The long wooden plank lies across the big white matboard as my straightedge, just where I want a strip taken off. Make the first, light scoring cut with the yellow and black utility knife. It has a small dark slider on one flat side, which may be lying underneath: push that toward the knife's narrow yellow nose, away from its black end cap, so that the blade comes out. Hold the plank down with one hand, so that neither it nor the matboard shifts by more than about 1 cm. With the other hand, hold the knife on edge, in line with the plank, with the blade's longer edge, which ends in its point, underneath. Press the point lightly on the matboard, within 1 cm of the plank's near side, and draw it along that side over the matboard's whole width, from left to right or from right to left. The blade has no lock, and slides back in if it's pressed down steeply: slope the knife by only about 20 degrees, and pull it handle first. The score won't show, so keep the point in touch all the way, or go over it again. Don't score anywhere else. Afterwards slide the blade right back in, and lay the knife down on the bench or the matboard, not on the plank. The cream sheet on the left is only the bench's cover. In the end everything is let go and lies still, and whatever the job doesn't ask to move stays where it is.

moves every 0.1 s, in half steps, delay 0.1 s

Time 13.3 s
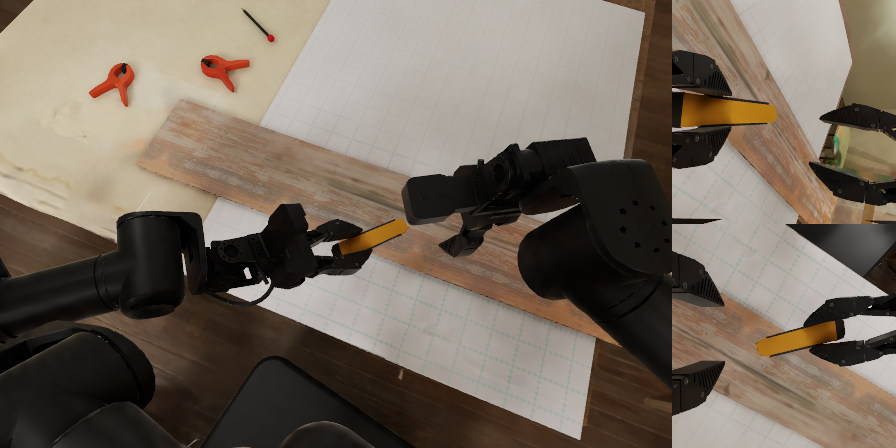C567 R544655312489599512481487597061e597598230 L515670312577554536540503408035e384623263

R479508505494486492500e480462530 L538492497503508498490
R485518506493486490500 L536496496502508499490
R485516503492490493500 L528494497e521522509
R494518502496496498500 L513494501e512516499
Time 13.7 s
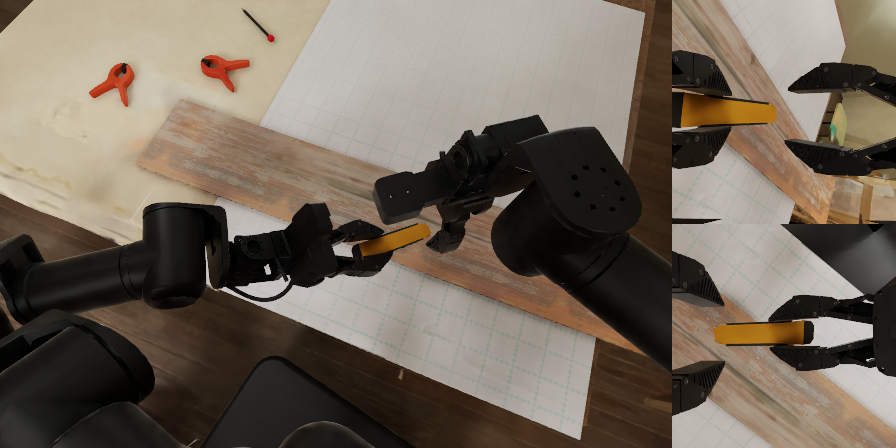C567 R539657313495600505470493595061e592592237 L523669311579553532535505406035e389627269

R498522501e496490505 L507496500
R497526500e498490504 L504498499
R501518502 L504498499
R498516501 L503498500
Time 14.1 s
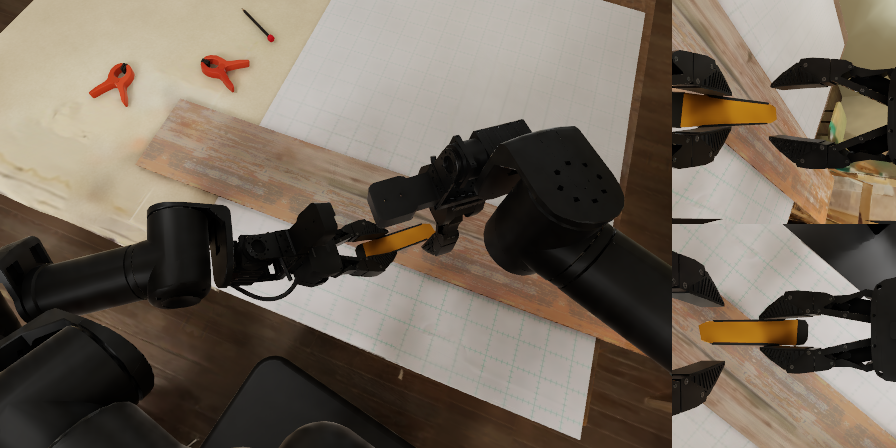C567 R538661313495600504469494595061e591591238 L524669310579552532534505406035e390629269

R497510500499498498500 L501498502
R500512500 L501498502
R500514500
R500516500
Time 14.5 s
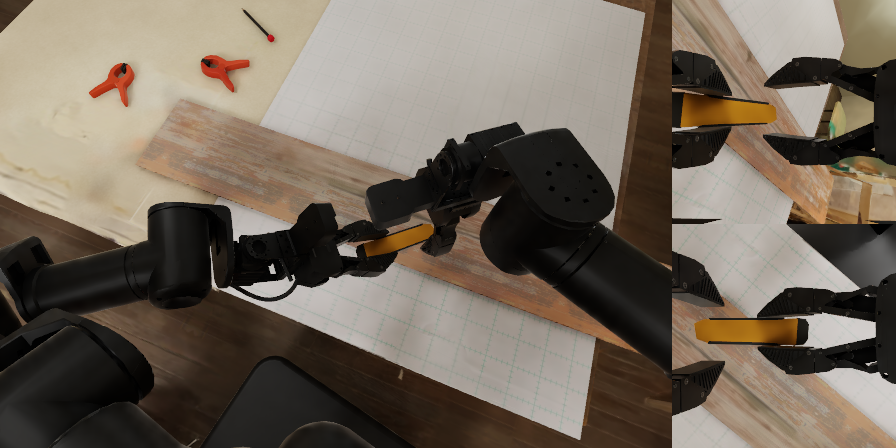C567 R538663313496600504468495595061e590592238 L525668310579552531534505406035e390629269

R497512500
R498506501e500490503
Re501490502
hold
